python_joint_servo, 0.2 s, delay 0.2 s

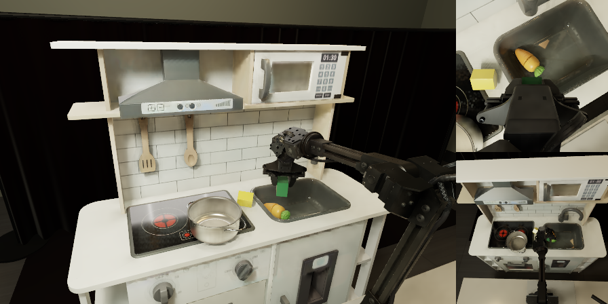R joints -3 -9 17 -19 57 37, 316 -62 93, 40 -29 -87, -55 -83 2, 26. Camera -183 323 416, 84 -40 -38, -42 -91 2
arm.servo_j([-0.057, -0.164, 0.304, -0.340, 1.003, 0.640])
arm.gripper.move(0.026)

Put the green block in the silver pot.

arm.servo_j([0.170, -0.231, 0.333, -0.383, 1.057, 0.749])
arm.gripper.move(0.000)
